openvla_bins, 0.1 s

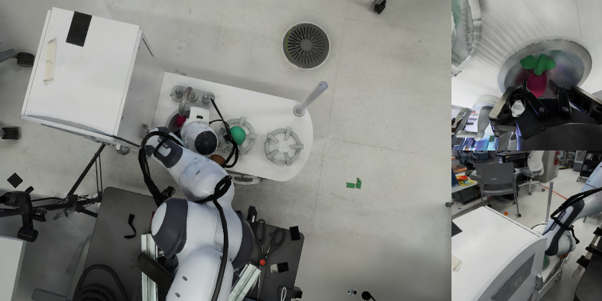R -151 -93 1383, -28 -21 94, -81 58 -11, 61. Camera 1351, 0 -8 -100

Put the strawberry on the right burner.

128 128 128 128 128 128 179
